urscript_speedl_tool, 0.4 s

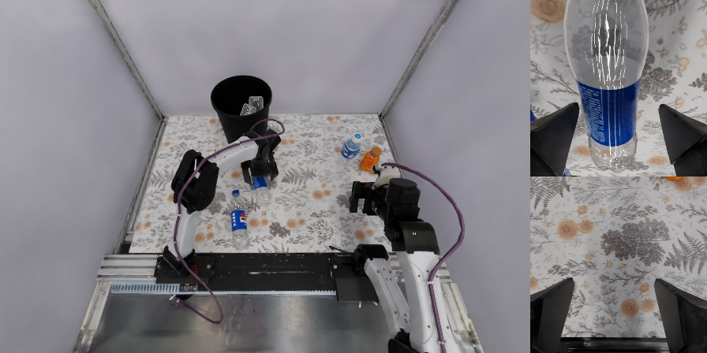R 316 670 310, -1 61 79, 100 0 1, 86. L -30 805 461, -4 98 20, 97 -1 23, 84. Camera 855, -1 86 51, 100 1 0

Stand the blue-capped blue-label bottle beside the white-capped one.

speedl(in_tool([0.000, 0.000, 0.000, 0.00, 0.00, 0.00]), a=5) # right
rq_move(1) # right
speedl(in_tool([-0.008, -0.007, 0.029, 0.04, -0.02, 0.01]), a=5) # left
rq_move(16) # left
